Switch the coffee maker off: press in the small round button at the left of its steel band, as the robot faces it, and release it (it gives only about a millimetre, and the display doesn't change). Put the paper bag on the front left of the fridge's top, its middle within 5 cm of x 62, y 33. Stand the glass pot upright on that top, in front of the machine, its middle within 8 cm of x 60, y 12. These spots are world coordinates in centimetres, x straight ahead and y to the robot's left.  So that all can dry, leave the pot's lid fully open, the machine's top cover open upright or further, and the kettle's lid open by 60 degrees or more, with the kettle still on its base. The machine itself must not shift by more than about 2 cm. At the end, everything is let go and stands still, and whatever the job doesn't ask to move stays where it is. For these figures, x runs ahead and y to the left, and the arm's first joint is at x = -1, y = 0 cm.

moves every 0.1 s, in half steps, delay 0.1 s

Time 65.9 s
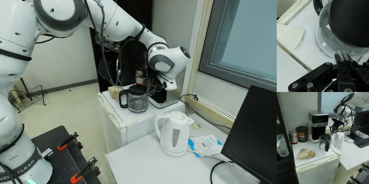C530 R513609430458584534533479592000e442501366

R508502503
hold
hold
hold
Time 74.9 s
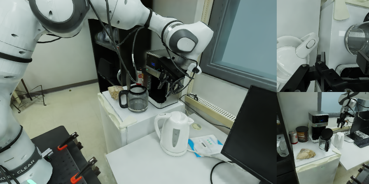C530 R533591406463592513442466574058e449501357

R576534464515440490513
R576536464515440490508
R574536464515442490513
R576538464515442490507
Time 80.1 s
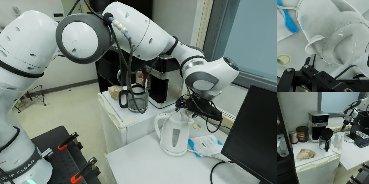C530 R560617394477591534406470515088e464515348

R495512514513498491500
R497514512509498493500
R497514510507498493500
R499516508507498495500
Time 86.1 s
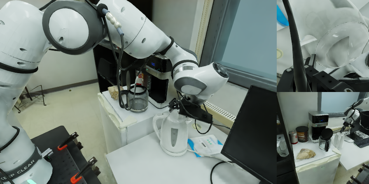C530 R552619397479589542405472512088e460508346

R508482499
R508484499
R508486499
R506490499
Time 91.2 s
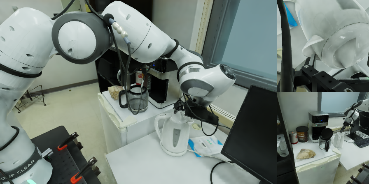C530 R559620396480589541405473513088e464513346

R490504503
R486506503
R484508502
R482508502
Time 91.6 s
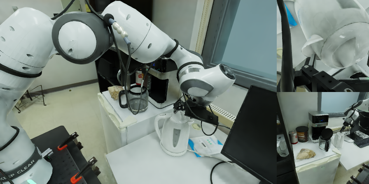C530 R558620396480589541405473512088e464513346

R482506500
R482502500
R482500500
R482498500
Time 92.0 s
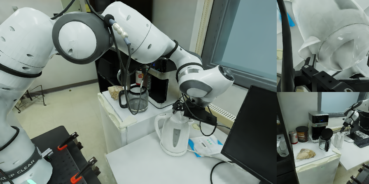C530 R557621397479588541405472512088e464513346

R482496502
R484494500
R484496500
R486496499
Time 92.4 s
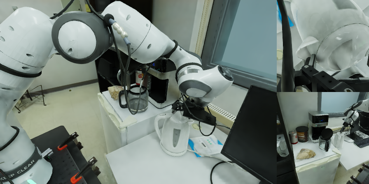C530 R556621397478588541405471511088e464513346

R486496499
R486496499
R486496499
R486498501
R488500501
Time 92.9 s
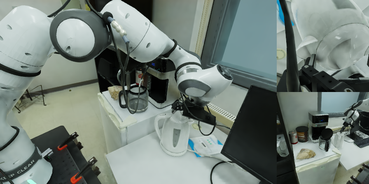C530 R556621397479589541405472512088e463512346

R490504499
R492504499
R494506499
R496504500
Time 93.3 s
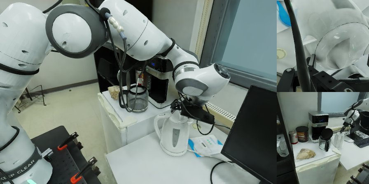C530 R555620397481589541404474513088e462510346

R498504500
R498504500
R498504500
R498504500
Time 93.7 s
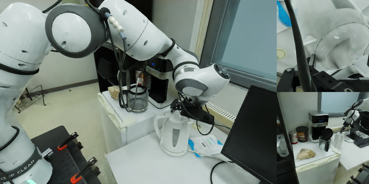C530 R555620397481589541404473513088e462510346

R498504500
R498504502
R498504502
R498504502
R498502502
R496500502
R496500502
R496498502
R494494501
R494492501
R492488501
R492484503
R492482503
R492478503
R492476501
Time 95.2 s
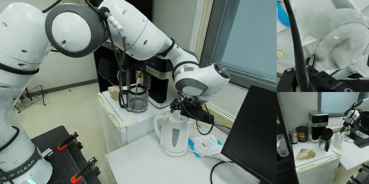C530 R554620397480589541405473512088e461509346

R494474501
R494472501
R496470500
R498472500
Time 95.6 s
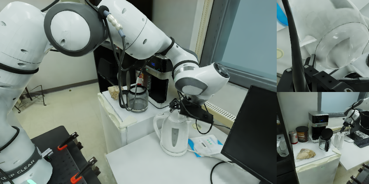C530 R553619397479589541405472512088e461509346

R500474498
R500476498
R502478498
R502482498
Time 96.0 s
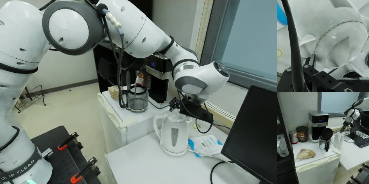C530 R553618398479589542405472512088e461508346

R500486498
R500494498
hold
R498504498
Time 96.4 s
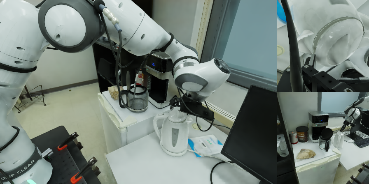C530 R553615397480589542404473512088e460507345

R500506498
R500506498
R500504500
R500504500
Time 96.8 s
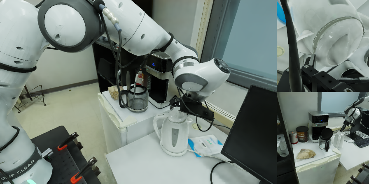C530 R553615397480589542405473513088e460506345

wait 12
R500496500
R498488502
R496482502
R494476501
R488464503
R481452504
R473446505
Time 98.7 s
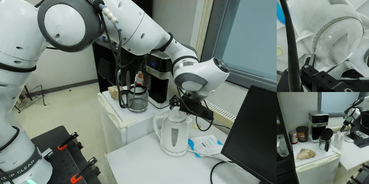C530 R553615398480589541405473513088e459506345

R463444506
R457446508
R451450507
R447456506
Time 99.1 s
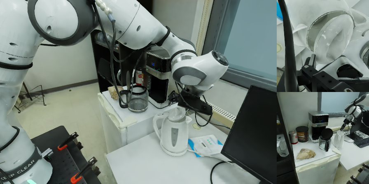C530 R550609399480589541405473513088e456502345

R445460506
R451468503
R462472500
R472476497
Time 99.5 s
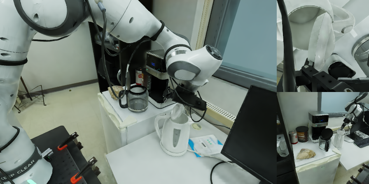C530 R544605401479589541405472512088e452498344

R478478496
R484480496
R490482497
R496484498501504494500
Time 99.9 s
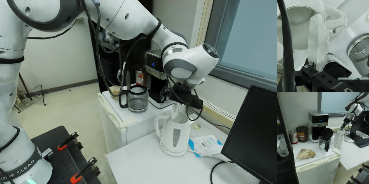C530 R540604401478588541405470512088e450495344

R500486496501504494500
R502488496501504494500
R504488496501502494500
R506488497501502494500
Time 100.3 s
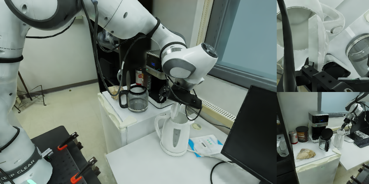C530 R539603401477588541405470512088e449494344

R506488499
R504490498
R502494500
hold
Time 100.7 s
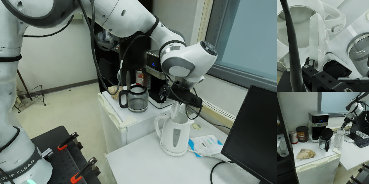C530 R540602401480589542405472513088e448493343

hold
R502504500
R502504498
R504502498
R504502500
hold
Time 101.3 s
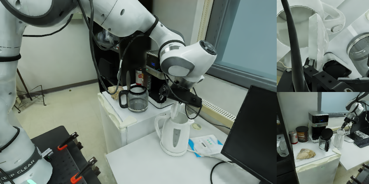C530 R539601401480589542405473513088e447493343

hold
hold
hold
hold
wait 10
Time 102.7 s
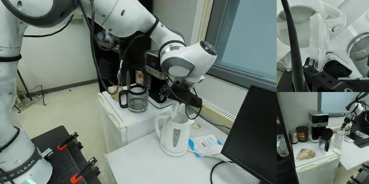C530 R540602401480589542405473513088e448493343

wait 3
R513484495
R529470491
R527446491499498494500
R521430494497496488500
R490418501495492475500
